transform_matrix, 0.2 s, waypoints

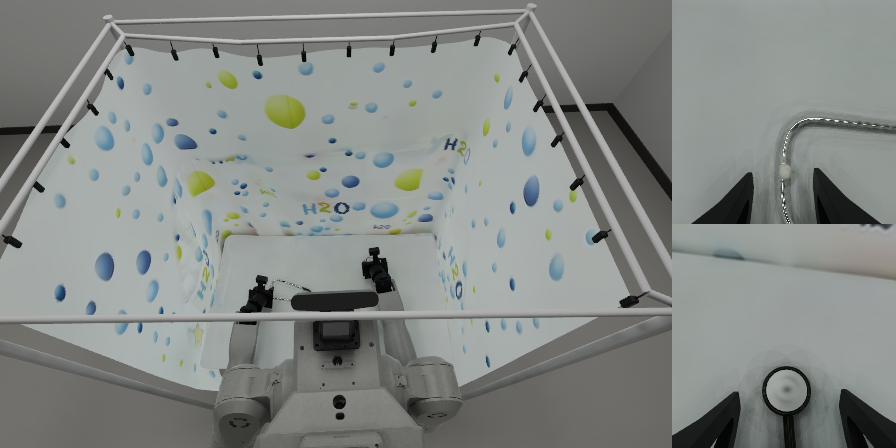R 582 -173 37, 79 9 -61, 13 -99 1, 62. L 476 283 34, 76 -20 -62, -26 -97 0, 37. Camera -100 -1 1419, 54 -1 -84, -4 -100 -1
right matrix: 0.602 0.126 0.788 0.582 0.084 -0.992 0.094 -0.173 0.794 0.010 -0.608 0.037; gripper: 0.062
left matrix: 0.596 -0.259 0.760 0.476 -0.161 -0.966 -0.202 0.283 0.787 -0.002 -0.617 0.034; gripper: 0.037

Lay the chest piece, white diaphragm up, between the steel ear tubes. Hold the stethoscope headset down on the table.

right matrix: 0.599 0.123 0.791 0.586 0.080 -0.992 0.094 -0.171 0.797 0.007 -0.604 0.033; gripper: 0.063
left matrix: 0.592 -0.261 0.762 0.480 -0.163 -0.965 -0.204 0.281 0.789 -0.004 -0.615 0.034
